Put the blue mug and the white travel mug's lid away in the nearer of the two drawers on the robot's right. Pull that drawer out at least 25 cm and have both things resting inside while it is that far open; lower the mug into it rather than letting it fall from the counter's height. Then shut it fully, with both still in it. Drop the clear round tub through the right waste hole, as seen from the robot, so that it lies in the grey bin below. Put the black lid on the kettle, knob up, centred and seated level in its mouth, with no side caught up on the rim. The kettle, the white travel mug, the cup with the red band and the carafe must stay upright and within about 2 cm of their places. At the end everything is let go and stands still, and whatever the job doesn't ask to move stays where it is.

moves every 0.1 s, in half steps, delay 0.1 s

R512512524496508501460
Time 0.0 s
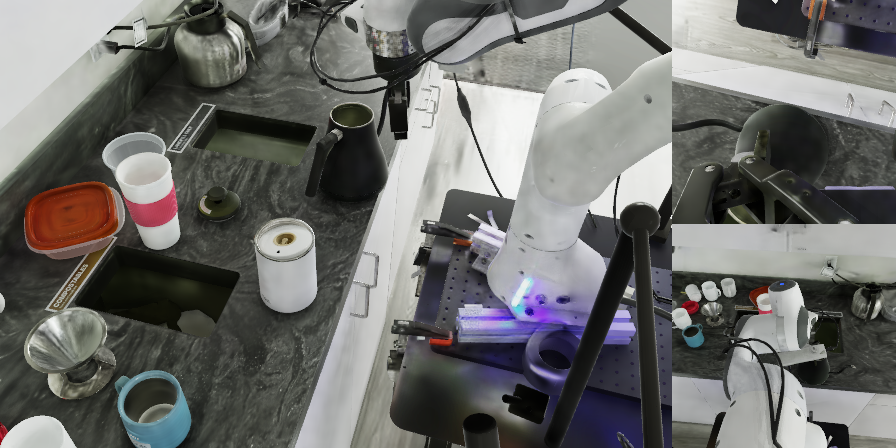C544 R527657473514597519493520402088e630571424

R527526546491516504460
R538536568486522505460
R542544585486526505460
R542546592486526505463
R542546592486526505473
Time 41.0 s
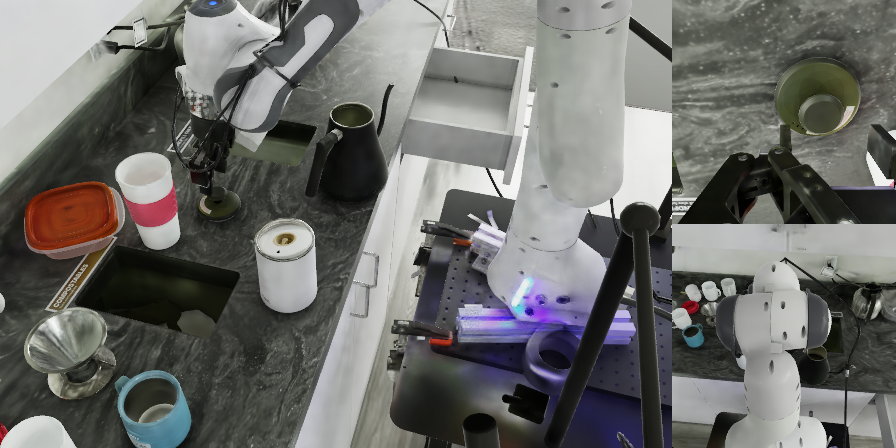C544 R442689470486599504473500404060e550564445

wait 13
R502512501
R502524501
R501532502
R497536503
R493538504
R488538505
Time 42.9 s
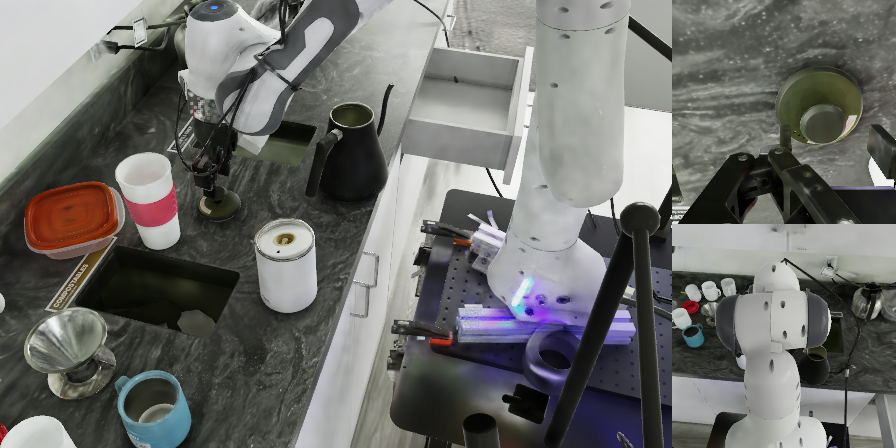C544 R444692470488599504473500404060e549564445

R488536505
R488534505
R488530505
R488526505
R488522505
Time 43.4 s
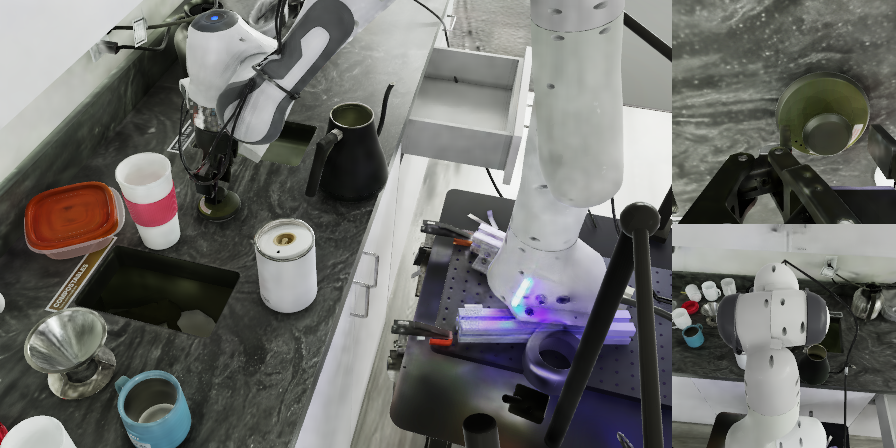C544 R444695470488599504473501404060e547566446

R488518505
R489514503
R489514503
R489514503
R491512504
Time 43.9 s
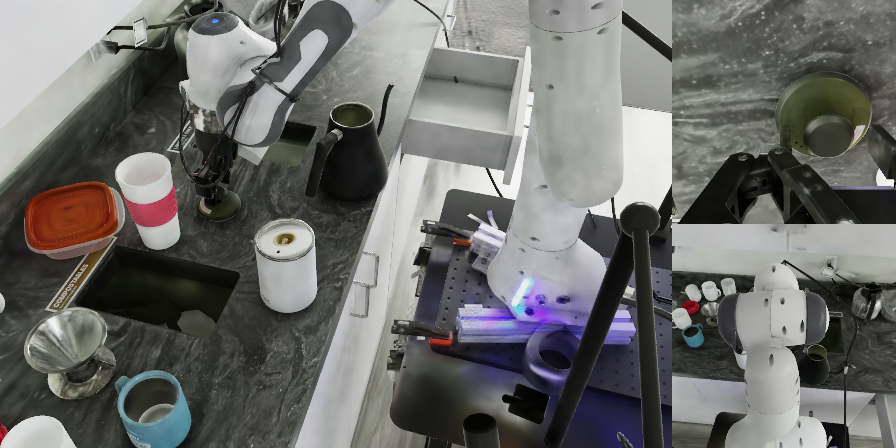C544 R443696470487599504473501404060e546566446

R495510503
R498506501
hold
hold
R499496498
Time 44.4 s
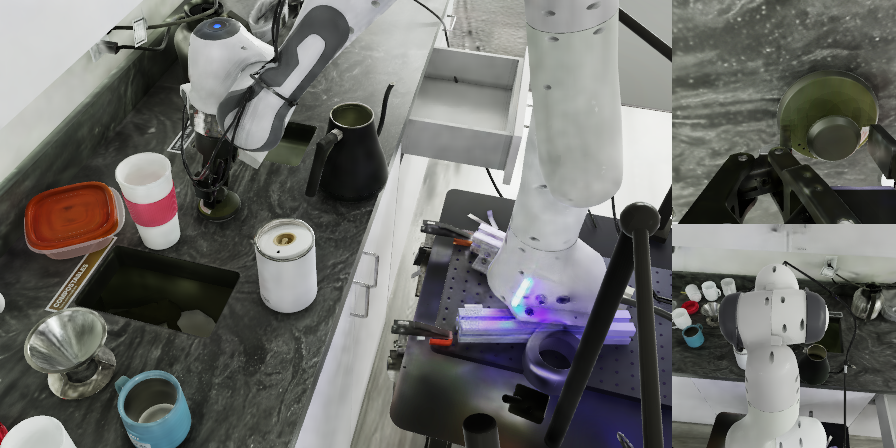C544 R443698471486599504473500404060e545567446

R498496499
R498496499
R500496500
R500496500
R500496500
R500496500
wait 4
R502498501499500498460
R502498501499500498460
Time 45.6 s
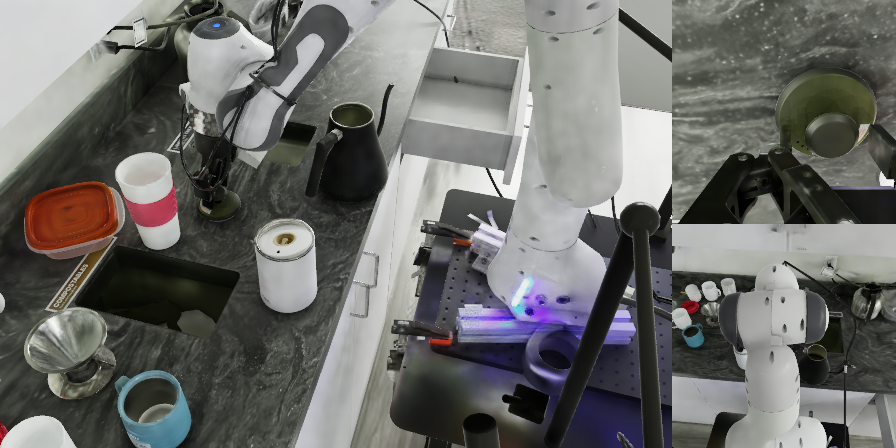C544 R442698471486599504473500404059e545567446

R502498501499500498460
R502500499499500498460
R505500497499500498462
R505502497499500498462
R502500499501500498462
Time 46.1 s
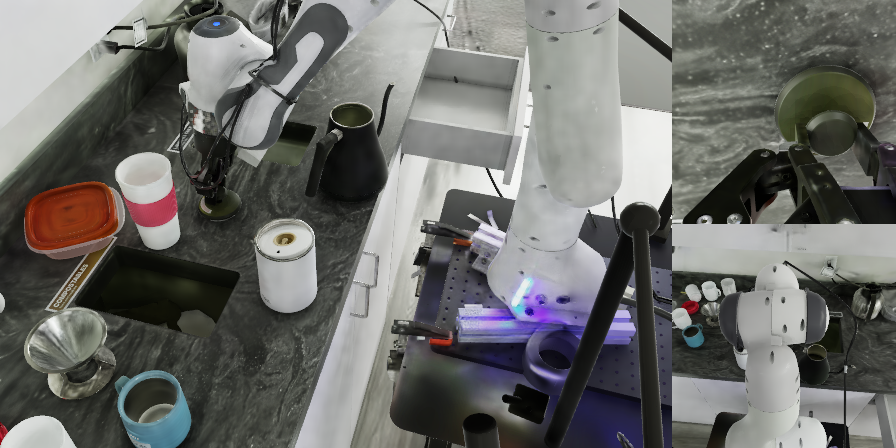C544 R442698471486599504473500404038e545567446

hold
hold
hold
hold
R514468504
R527438507
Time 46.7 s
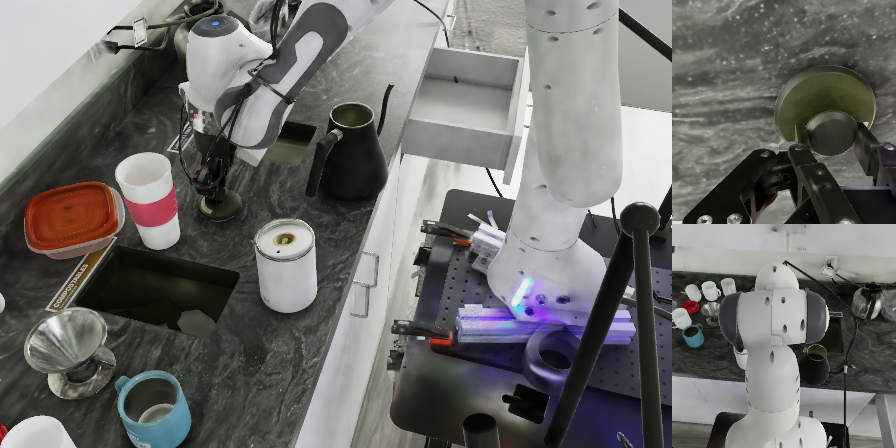C544 R443698471487599503473500404038e547566446

R559404518
R589382530
R614370538
R626366540
R625364537
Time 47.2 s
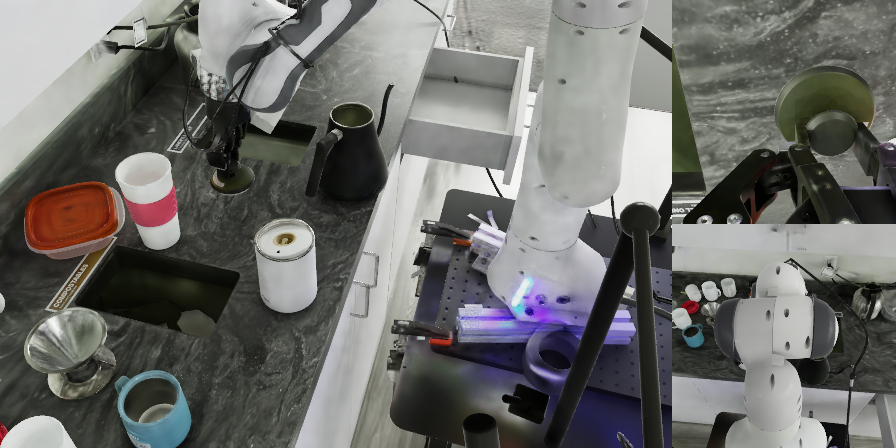C544 R451681475488599503472499404038e559561445

R617364535
R614368537
R612372540
R606398538
R598422536
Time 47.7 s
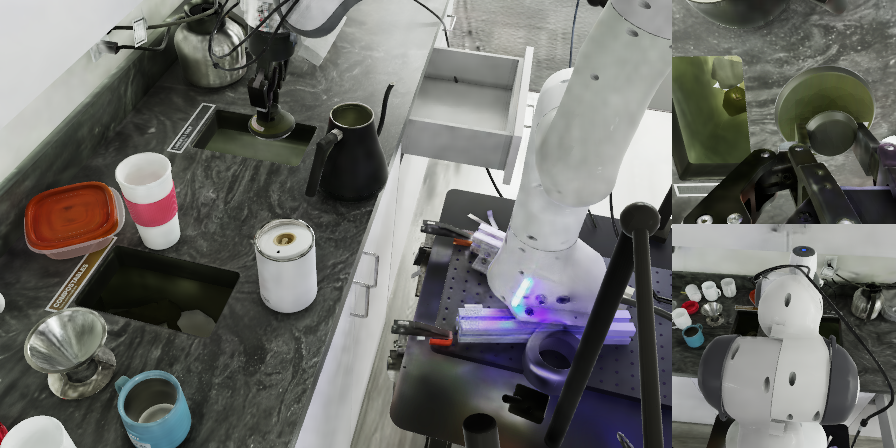C544 R472654482488599503472499404038e588556441

R597458532
R597482532
R597498532
R593512531
R584520526
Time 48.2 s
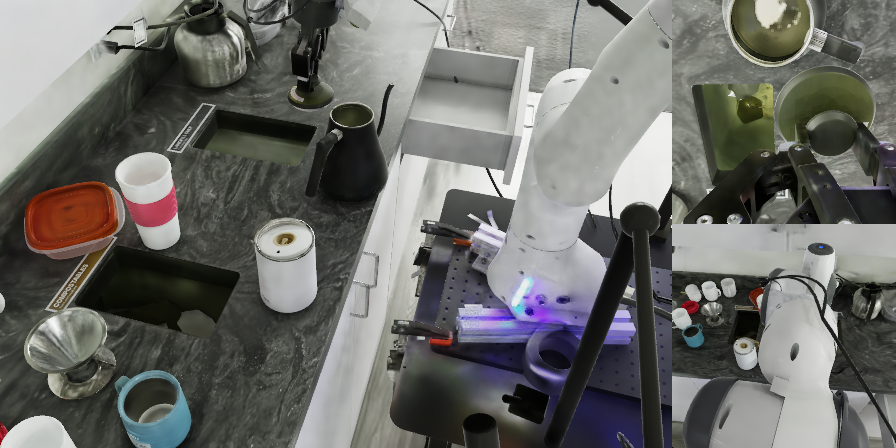C544 R488647487488599503472499404038e603558438

R573524521
R559524518
R548522515
R532516513
R524516512
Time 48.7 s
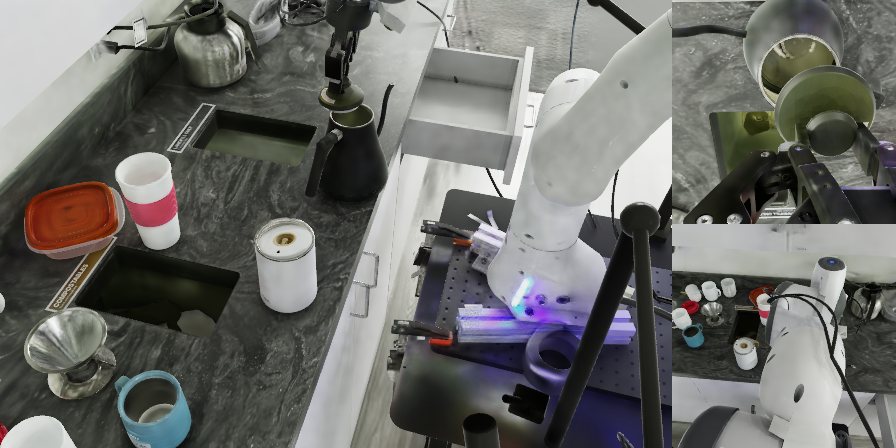C544 R500651490489599502472499404038e612560435

R517514515
R516516517
R514516516
R514516518
R512514518503500505490
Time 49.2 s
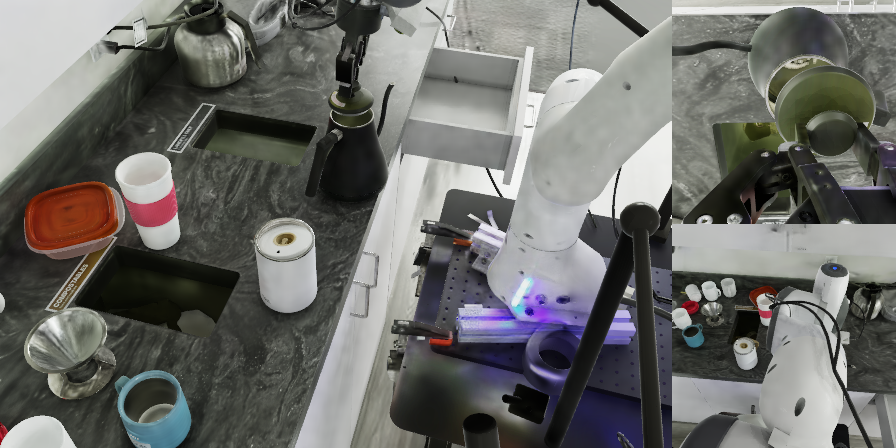C544 R504653491489599502473499404038e614561434

R506512516505500505490
R502508515505500505490
R498506514505498505490
R496504514505498505490
R496504514505498505490
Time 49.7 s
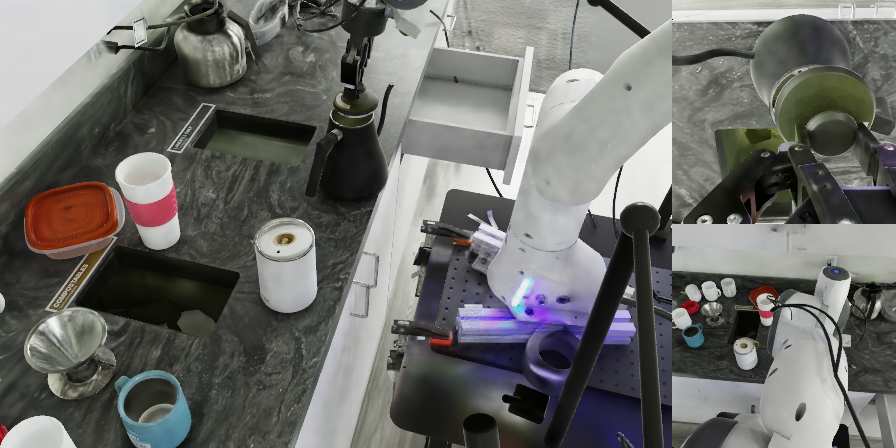C544 R506654491490599502473499404038e615562434

R496506514505500505490
R495504511503500505490
R496504507
R497502503
hold
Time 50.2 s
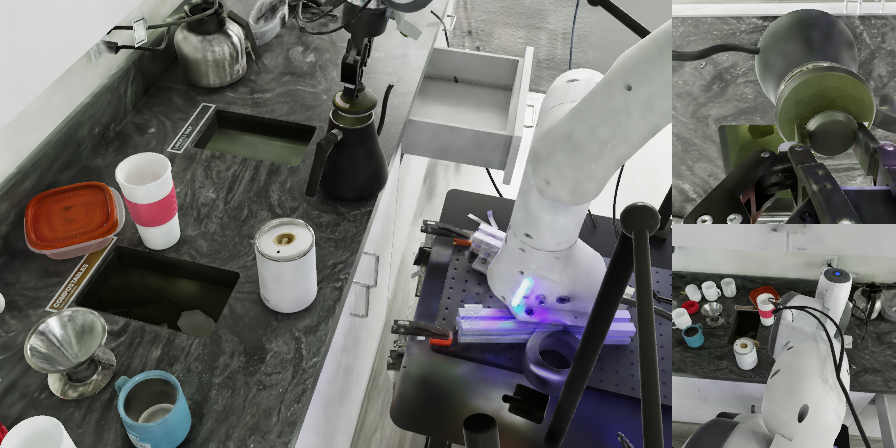C544 R505654493488599503473500404038e616562434

hold
hold
hold
R496504499501500502490
R496510501
R494516500501500504490
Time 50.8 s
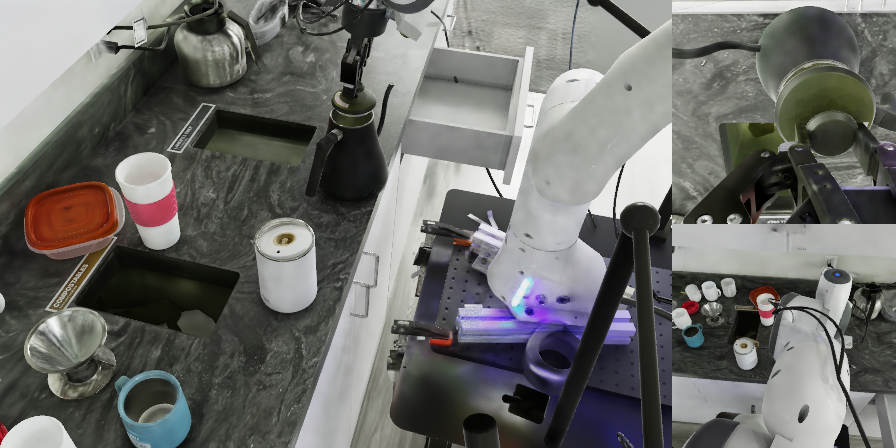C544 R505655493487599504473500404038e616562434

R494520500
R496516501501500504490
R498512501
R498506501
hold
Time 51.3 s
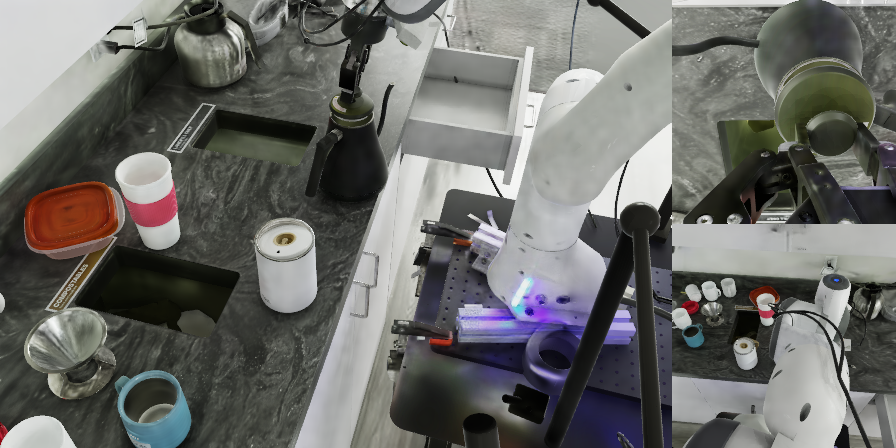C544 R504657493484599504473500404038e616562434

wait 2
R502508501499500498490
R502514501499500496490
R502516499
R502520499498500493490
R502522501498500493490
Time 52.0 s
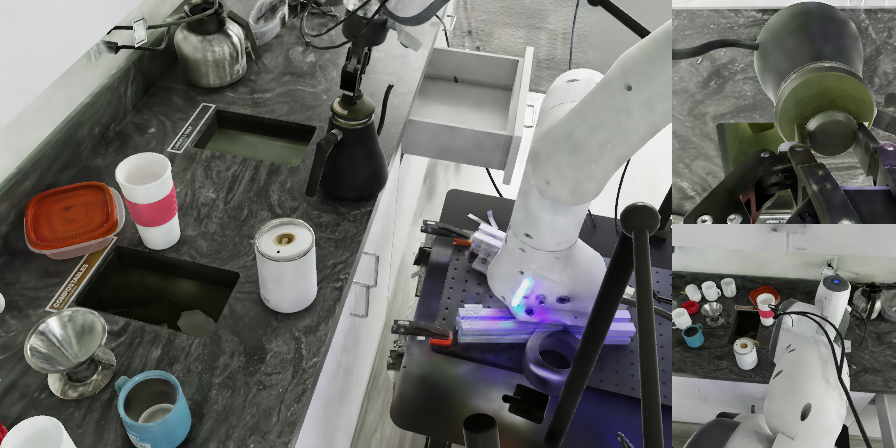C544 R505658493485599504473500404038e616562434

R499522502498500491490
R499522502498500491490
R499520502498500493490
R500518500498500493490
R500516500498500493490
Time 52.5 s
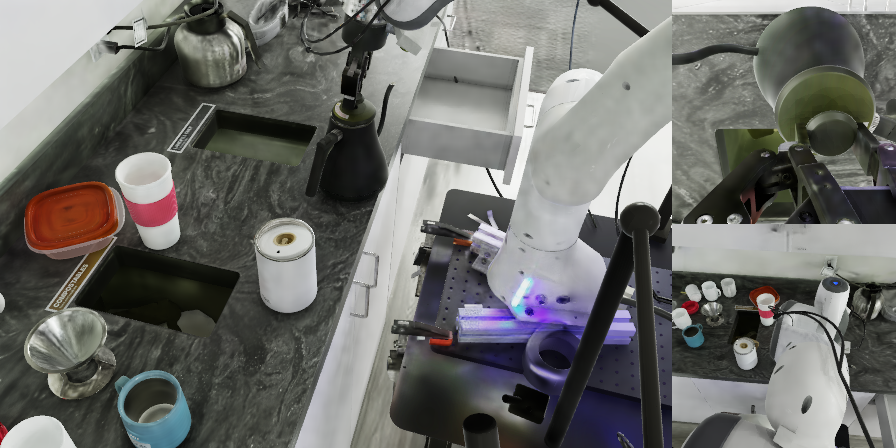C544 R505660493487599504473500404038e614561435

R498510501
R498508501
R498506501
R498506501
R498506501
R498506501
R498506501
R500506500
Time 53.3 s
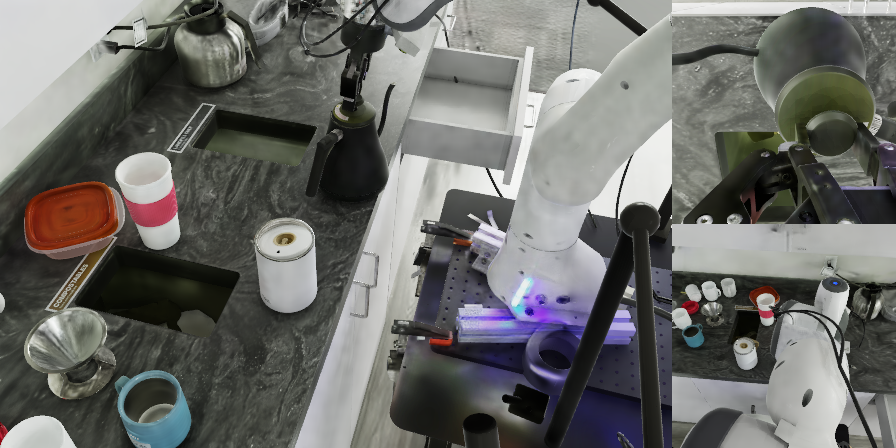C544 R505661493488599504473500404038e613561435

R502506499
R503506497
R503506495
R503506495
R505506495
R505506495499500498520
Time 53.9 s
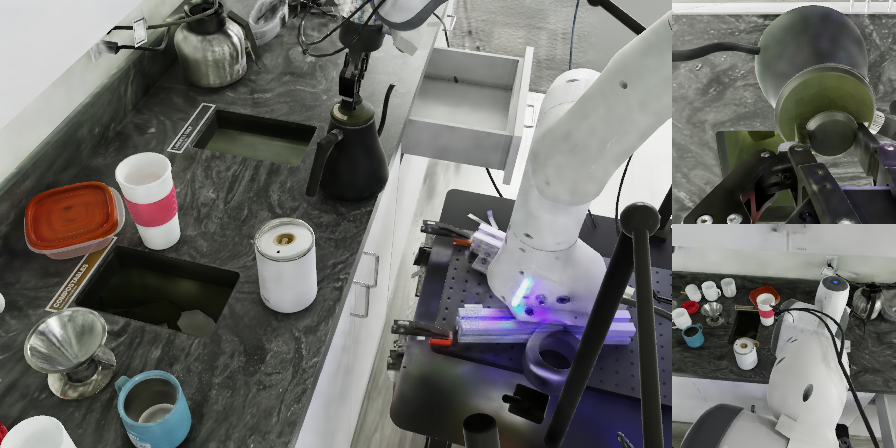C544 R504661494488599504473500404038e612560436

R505506495499500498520
R505506495499500498520
R503502495499500498514
R501496496500500500505
R501492498
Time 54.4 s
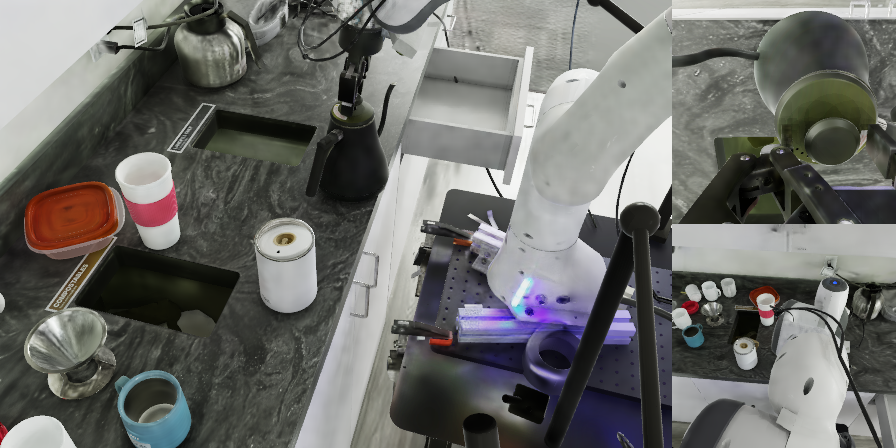C544 R505663493490599503473500404058e611560436

R501490498
R501490498
R501490498
R501492498
R501494498
hold
R498470493
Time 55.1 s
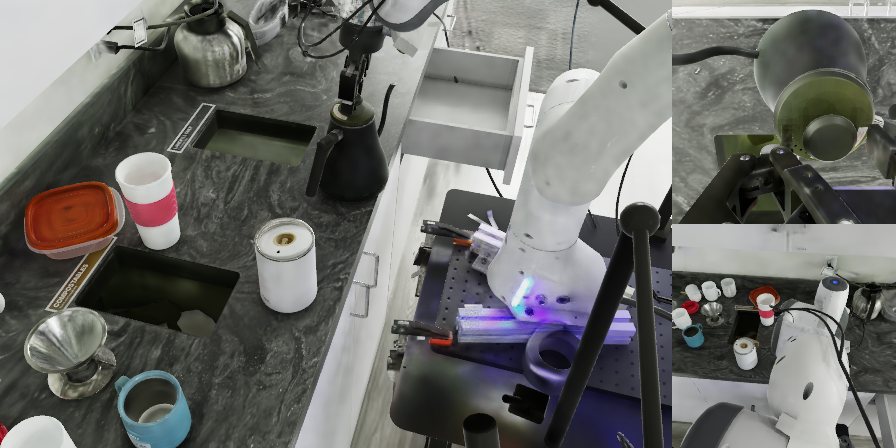C544 R505662493489599503473500404058e612560436

R493444486501496498500
R479438463501492496500
R466444441501490496500
R456458424499490496500
R451478412497492495500
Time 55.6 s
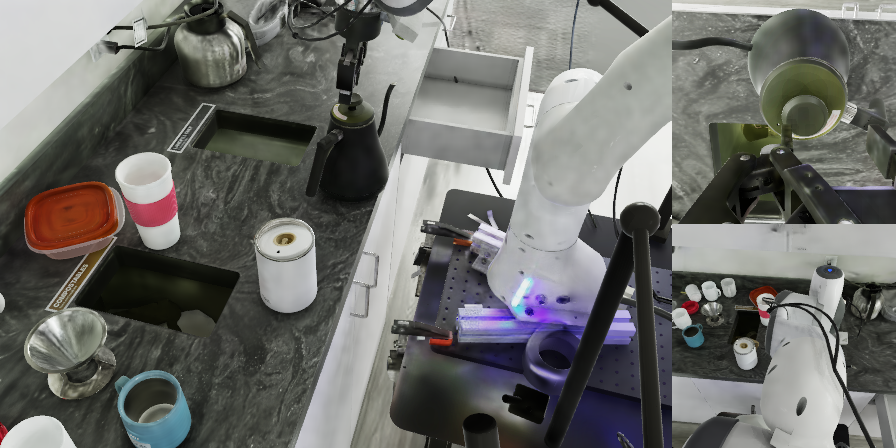C544 R502653487491600504479502402058e615561435

R449488410497494495500
R449496410495496495500
R447502411495496495482
R444508413495496495482
R443510412496496493484
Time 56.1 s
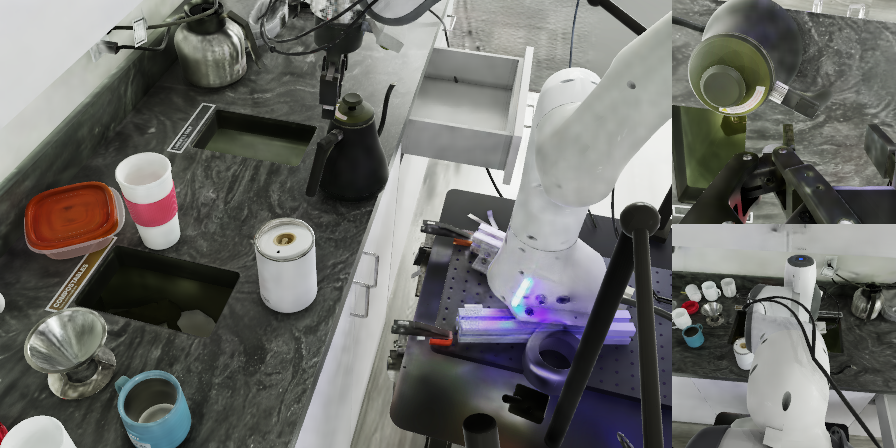C544 R496650471492600503485502401051e614561436

R443516412496498493494
R443518410496498493500
R443520412495498495500
R441522412495498495500
R439524411495500495500
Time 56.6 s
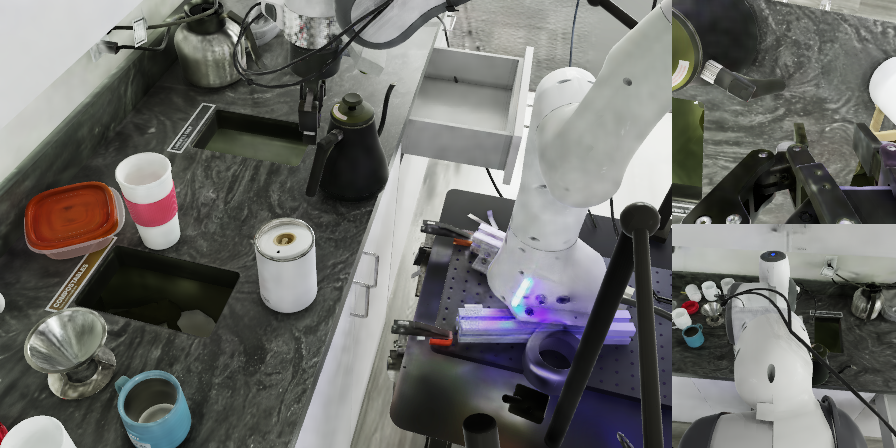C544 R487652453495600503491503400040e607559437

R437524411495500497500
R435528408495500497500
R433530408
R431532407494500498500
R431534407
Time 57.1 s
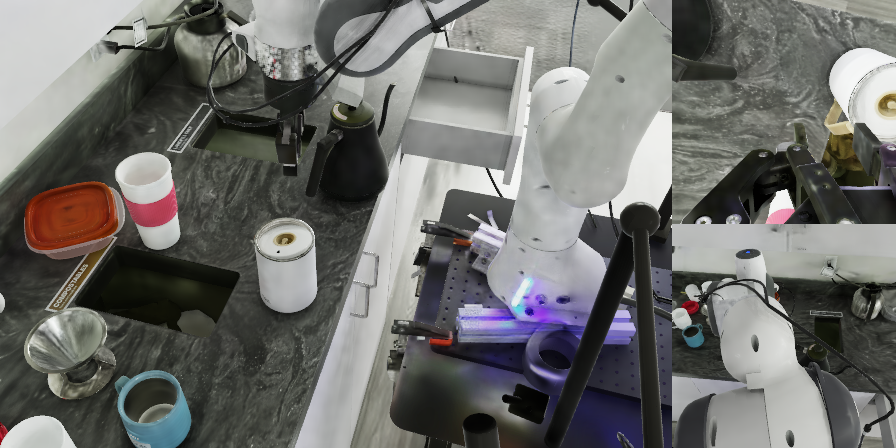C544 R481654439498600503494502400040e599557437

R431536407494500498500
R431536407
R432536405
R432538405494502498500
R432538403
